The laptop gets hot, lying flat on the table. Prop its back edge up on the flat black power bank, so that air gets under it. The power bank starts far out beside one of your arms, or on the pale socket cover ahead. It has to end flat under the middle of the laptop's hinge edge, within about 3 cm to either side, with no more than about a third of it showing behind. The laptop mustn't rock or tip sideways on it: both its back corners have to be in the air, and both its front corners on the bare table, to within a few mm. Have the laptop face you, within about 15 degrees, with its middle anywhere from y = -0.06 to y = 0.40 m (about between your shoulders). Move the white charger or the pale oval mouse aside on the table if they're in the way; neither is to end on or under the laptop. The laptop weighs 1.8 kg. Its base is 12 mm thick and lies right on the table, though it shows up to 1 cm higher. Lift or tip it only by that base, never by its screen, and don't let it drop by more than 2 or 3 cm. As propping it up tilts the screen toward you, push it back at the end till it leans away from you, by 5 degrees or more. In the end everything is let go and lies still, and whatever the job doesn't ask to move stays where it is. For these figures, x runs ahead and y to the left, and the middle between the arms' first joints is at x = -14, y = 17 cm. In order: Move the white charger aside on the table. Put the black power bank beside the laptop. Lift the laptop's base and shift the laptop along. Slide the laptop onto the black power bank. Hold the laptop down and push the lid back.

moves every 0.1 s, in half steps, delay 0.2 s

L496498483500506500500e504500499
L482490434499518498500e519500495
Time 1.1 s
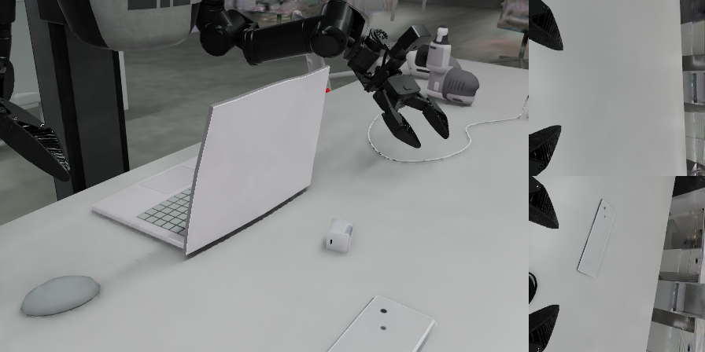C526 R456556344580557481477500403093e394551432 L589595484550559437423497437092e477552547

L460480374496536498500e538500492
L429472327497554497500e554498489
L399476313499566496500e564494486
L373486322505574496500e568492485
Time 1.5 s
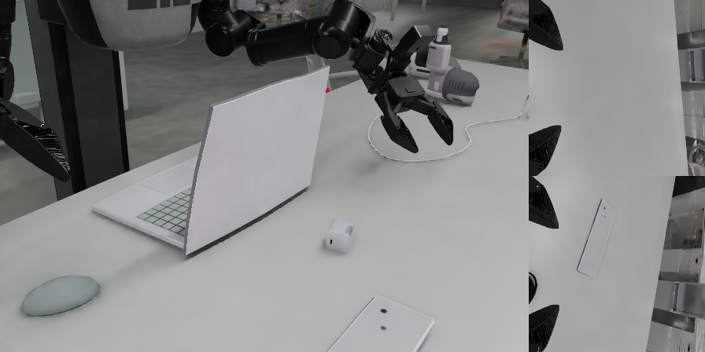C526 R456556344580557481477500403093e394551432 L581592463535558426411497455092e483552546

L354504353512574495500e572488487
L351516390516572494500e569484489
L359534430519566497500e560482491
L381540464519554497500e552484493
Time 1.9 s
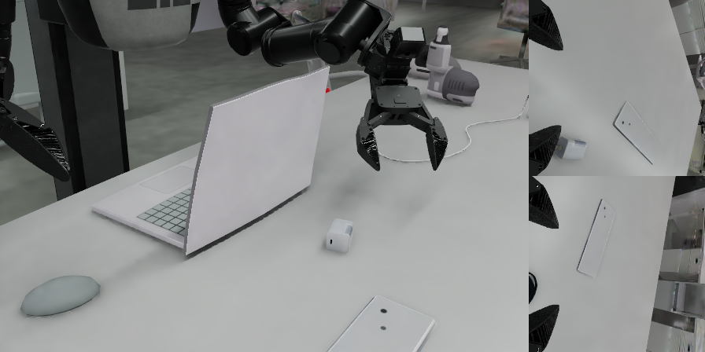C526 R456556344580557481477500403093e394551432 L553591433497562422400501505092e495550544

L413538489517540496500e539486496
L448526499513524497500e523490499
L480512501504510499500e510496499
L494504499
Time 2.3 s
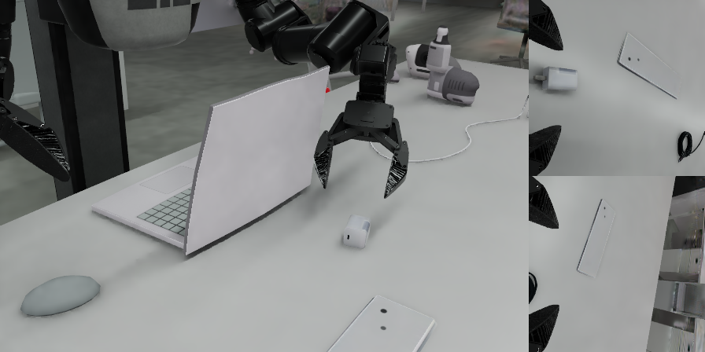C526 R456556344580557481477500403093e394551432 L535598429476570433406500533092e503547543

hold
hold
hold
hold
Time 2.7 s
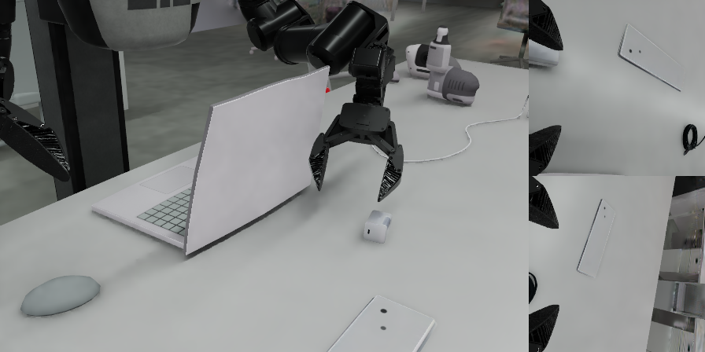C526 R456556344580557481477500403093e394551432 L535598429475571434406500534092e505547542

L518508500500502500500
L540516501500506500500
L555518501502506499500
L558516501502506499500
L548520502
